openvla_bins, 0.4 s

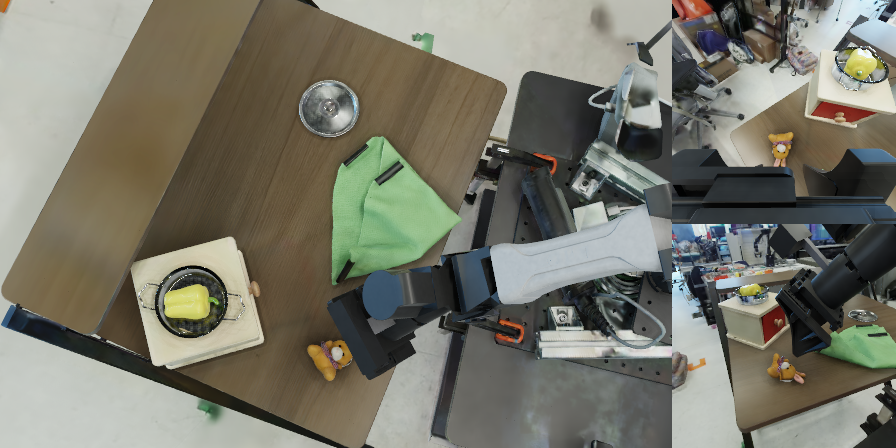R 35 155 1095, -64 46 62, -48 -87 16, 61. Camera 1199, 1 -22 -97

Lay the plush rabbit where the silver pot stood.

117 141 155 130 139 123 236
